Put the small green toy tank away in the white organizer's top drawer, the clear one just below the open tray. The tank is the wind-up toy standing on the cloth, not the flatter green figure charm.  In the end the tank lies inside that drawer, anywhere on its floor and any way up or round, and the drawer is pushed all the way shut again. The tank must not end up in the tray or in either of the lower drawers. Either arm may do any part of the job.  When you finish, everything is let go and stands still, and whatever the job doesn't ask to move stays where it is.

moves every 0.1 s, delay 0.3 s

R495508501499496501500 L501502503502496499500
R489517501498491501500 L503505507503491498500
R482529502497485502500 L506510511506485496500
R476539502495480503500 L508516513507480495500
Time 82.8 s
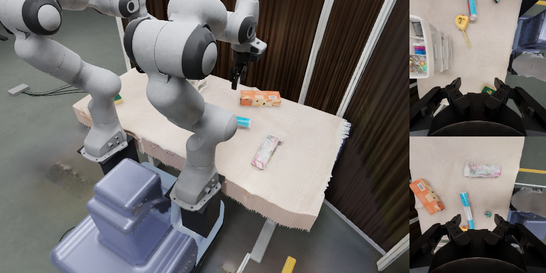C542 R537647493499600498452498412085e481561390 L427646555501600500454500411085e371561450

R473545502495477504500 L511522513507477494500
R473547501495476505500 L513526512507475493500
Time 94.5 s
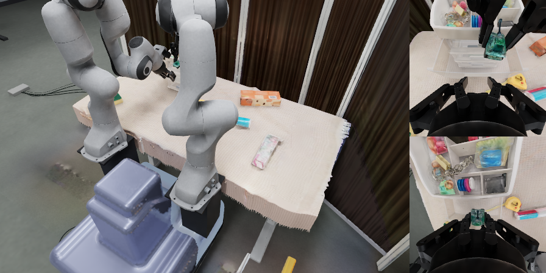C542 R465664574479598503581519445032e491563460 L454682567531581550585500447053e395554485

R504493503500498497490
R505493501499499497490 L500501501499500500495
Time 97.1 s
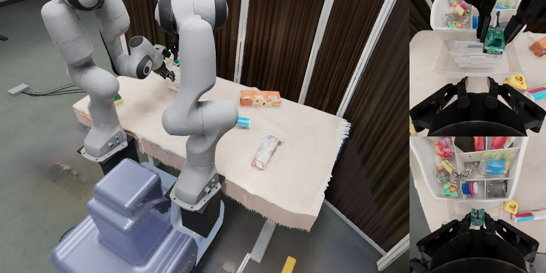C542 R466663576483598502584516448032e491564462 L453683567531582549585499448048e395553485

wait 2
R499511501 L501500500501499500478
R499521501 L501500499501499500478
R498532502 L502500500501499501481
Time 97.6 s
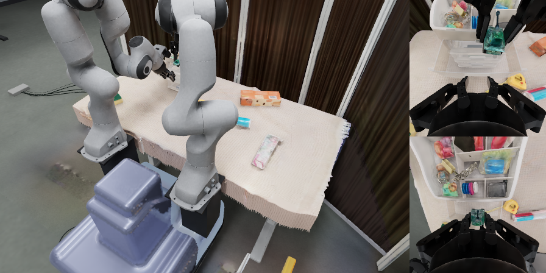C542 R466663576483598502584516448032e491564462 L454683567531582549585499447048e395553485

R497540504501499500490 L500500502501500501490
R497541506 L499500504
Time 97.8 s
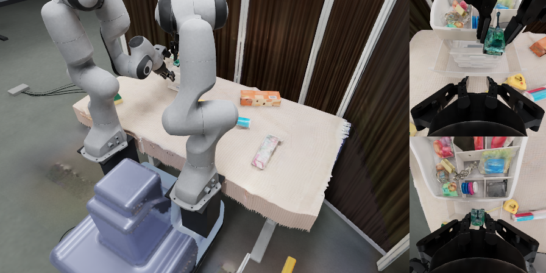C542 R466664576483599502584515448032e491564462 L454683566530582549586499448035e395553485

R498539507 L498500505
R499531508 L498500505
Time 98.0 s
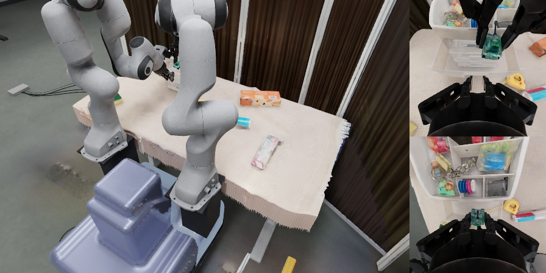C542 R466667575483599501584515448032e491565462 L454683566530582549586499449026e396553485

R500523508 L498500505
R500514509 L498500505
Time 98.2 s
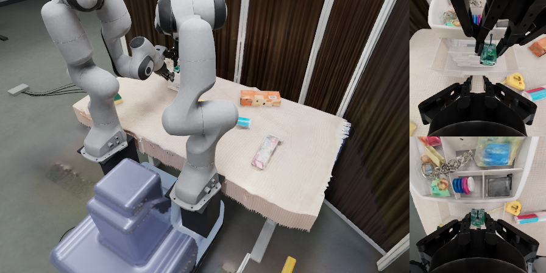C542 R465673574484599501584515447032e490566464 L455683565530582549586499449026e396554485

R499508509502498502490 L499500503
R499506508502498502518
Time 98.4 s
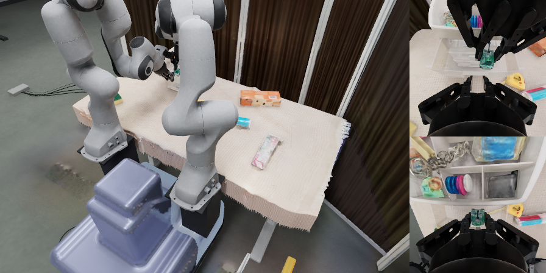C542 R465678574484599501584514447032e490567466 L454682566530582549586500449026e396554485

R499505508502498502518
R499505508502498502518
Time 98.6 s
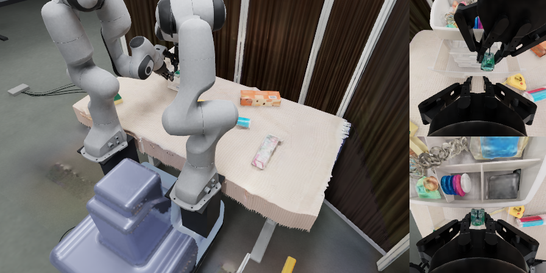C542 R465679574484599501584514447032e490567466 L454682567530582550586500449026e396554485

R499505507501499502511
R499505506
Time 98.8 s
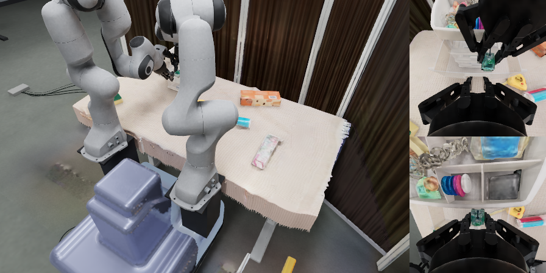C542 R465679575484599501584514447035e490567466 L454682567530582550586500449026e396554485

R498505505
R498503505
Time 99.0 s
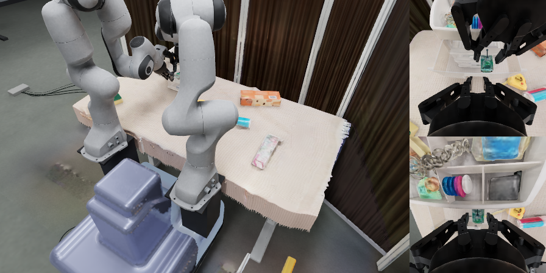C542 R465679575484599502584515448048e490567466 L454683567530582549586500448026e396554485

R498500504
R498498504
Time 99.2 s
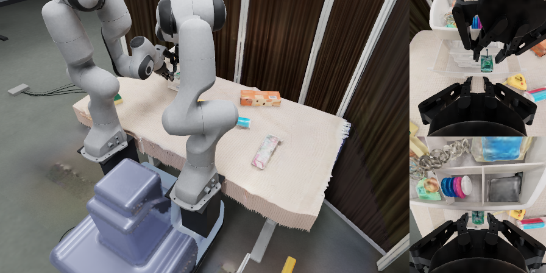C542 R466680575483599502584515448049e490568467 L454683567530582549586500448026e396554485

R499497503
R499498502
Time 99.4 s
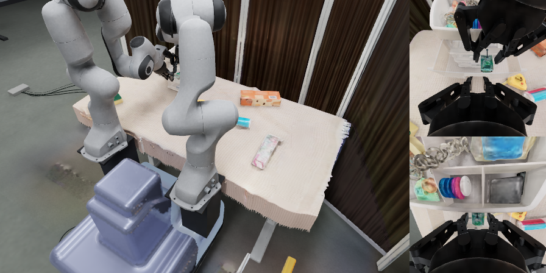C542 R465680576483598502584516448049e490568467 L454683567530582549586500448026e396554485

hold
R500494499
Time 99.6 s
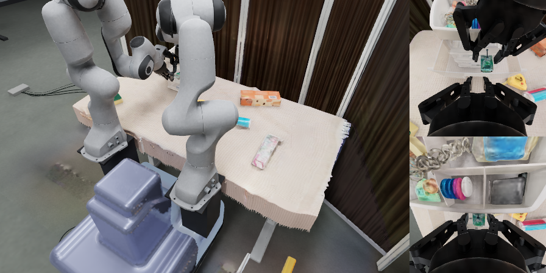C542 R465680576482598503584516449049e490568468 L454683567530582550586500448026e396554485

R500487498
R501477498
